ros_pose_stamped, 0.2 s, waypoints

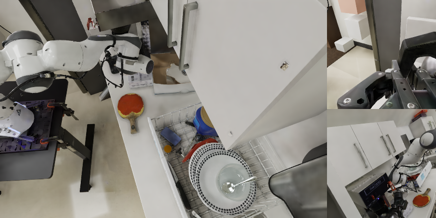R 479 355 149, -71 64 -30, 68 73 -7, 18. Camera 739 -510 1071, 3 45 -89, 100 -8 -1
pose: {position: {x: 0.4792, y: 0.3547, z: 0.1494}, orientation: {x: -0.317, y: -0.742, z: -0.192, w: 0.559}}
gripper: {position: 0.0182}

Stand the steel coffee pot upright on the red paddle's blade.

pose: {position: {x: 0.4792, y: 0.3547, z: 0.1494}, orientation: {x: -0.319, y: -0.741, z: -0.192, w: 0.559}}
gripper: {position: 0.0000}
